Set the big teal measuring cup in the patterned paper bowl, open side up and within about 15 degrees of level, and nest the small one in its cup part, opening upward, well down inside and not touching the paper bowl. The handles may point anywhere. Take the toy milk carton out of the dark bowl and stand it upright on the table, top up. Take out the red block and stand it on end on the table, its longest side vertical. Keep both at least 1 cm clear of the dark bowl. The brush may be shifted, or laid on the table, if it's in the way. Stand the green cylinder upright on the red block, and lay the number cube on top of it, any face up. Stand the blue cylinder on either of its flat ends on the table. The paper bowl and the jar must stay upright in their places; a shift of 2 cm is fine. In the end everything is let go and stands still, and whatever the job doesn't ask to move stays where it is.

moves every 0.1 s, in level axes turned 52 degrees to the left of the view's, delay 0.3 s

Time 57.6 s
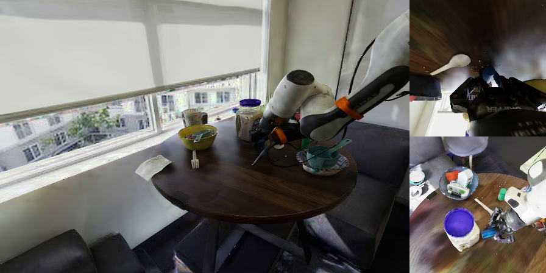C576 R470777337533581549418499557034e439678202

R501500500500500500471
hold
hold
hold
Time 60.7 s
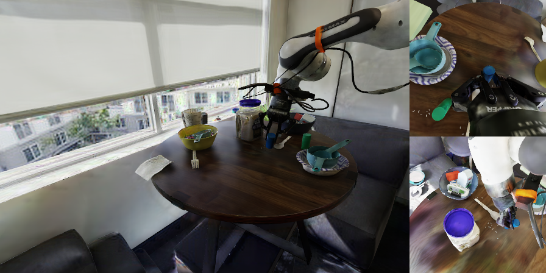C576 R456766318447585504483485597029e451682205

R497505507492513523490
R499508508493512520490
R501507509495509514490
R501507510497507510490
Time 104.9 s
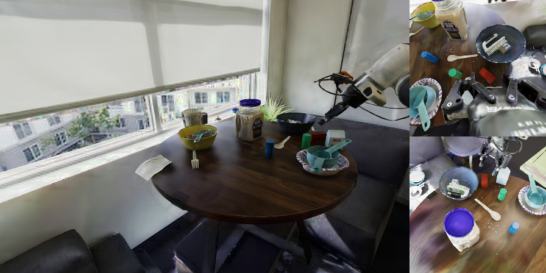C576 R513762287498577564599512489079e506755134

R501503501
R500502501
hold
hold
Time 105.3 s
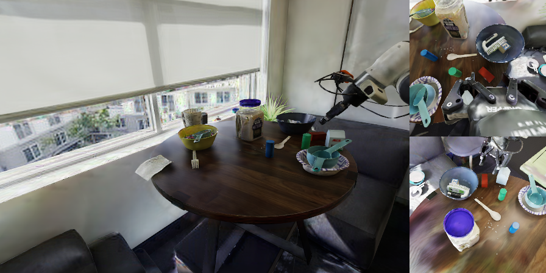C576 R514761286499578562599510490079e507755135

hold
R498501500
R498501500
R498501500
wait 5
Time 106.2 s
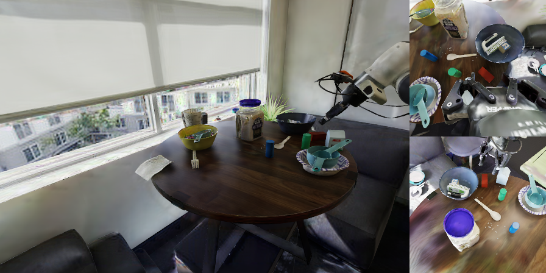C576 R514761287498578562599511490079e507756135

hold
R500501500501501503464
R500500500500503504464
R500500500500509508467e498479492
R501499500500514512477e498470489
R503498500499521515487
R506498498496525515500
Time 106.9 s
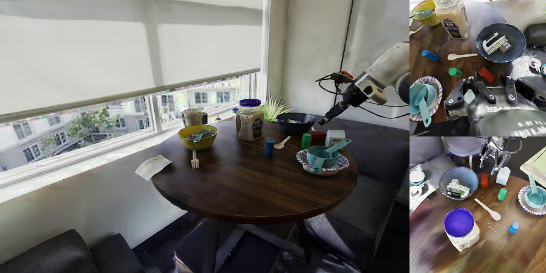C576 R513761287496578562599513490061e507756135

R505496498494527514500e497440489
R504496500493528513500e496430489
R505498498491528512500
R508500496488529510500
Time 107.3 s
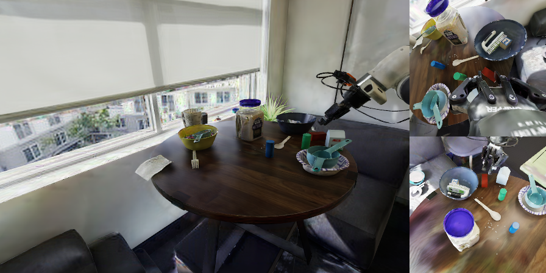C576 R513761287489574566592533478043e506757133

R507501495487529509500e492412491
R507501496487528509500e491411493
R507503495486529509500
R508505494485529509500
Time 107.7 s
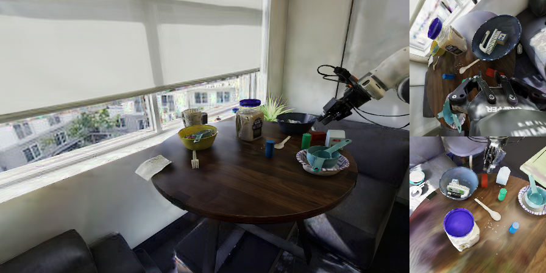C576 R512759288486571569575553461043e505753131

R508506495485529509500
R507506496486528509500
R507506496487528510500e489430500
R507505496488528510500e488431500
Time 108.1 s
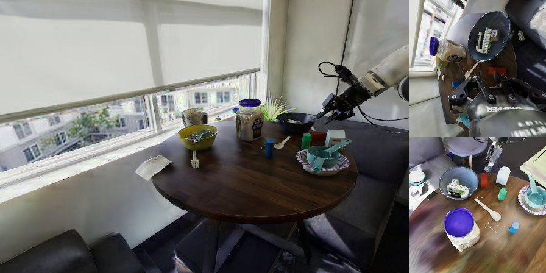C576 R512758288486571569554564445043e505746129

R507505496487529510500
R507505496487529509500
R506506496486529509500
R505506496487528510500
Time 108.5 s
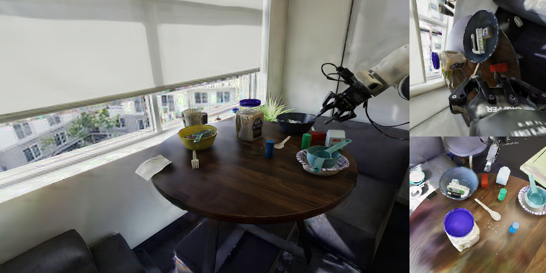C576 R512757288486571569528570434043e504742129

R505507496487528510500
R505507496487528510500
R505507496487528510500
R504507497487528510500
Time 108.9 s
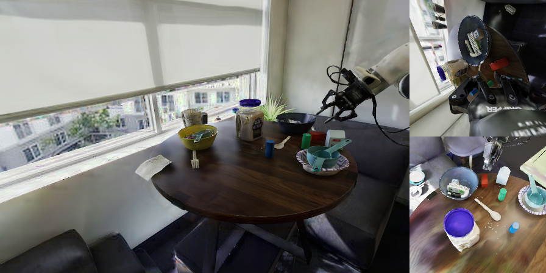C576 R513756288486571569499570428043e503738128

R504507497487528510500
R504508497487528510500
R504508496487527509500
R504509496487526508500
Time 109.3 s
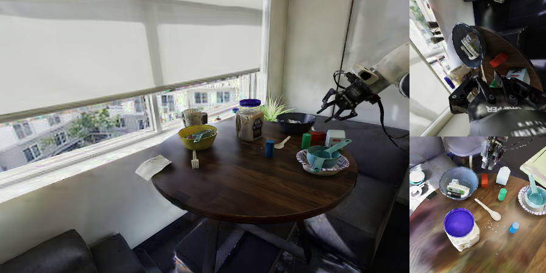C576 R513755288486571569470564429043e503735127

R504509496487522504500
R503510496487518501500
R503511496488513497500
R503511497489510494500
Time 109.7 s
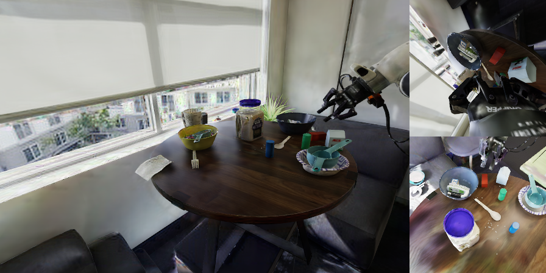C576 R513754288486570570445553435043e502732127

R503511497489508492500
R503511497489507491500
R502510497489507491500
R502510497489506491500
